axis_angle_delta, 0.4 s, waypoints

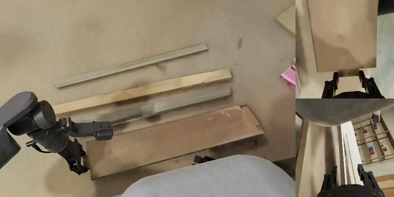R 162 -100 83, 53 84 -12, 33 -7 94, 44. L 236 226 74, -27 -15 -95, -96 -8 28, 45. Camera 119 55 777, 36 -7 -93, -20 -98 0

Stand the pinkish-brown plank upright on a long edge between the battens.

right position: -0.1 0.0 0.0; rotation: -0.27 0.65 -0.71 0.1; gripper: 4.4
left position: 0.3 -1.5 0.7; rotation: 0.04 0.99 0.12 1.4; gripper: 0.0
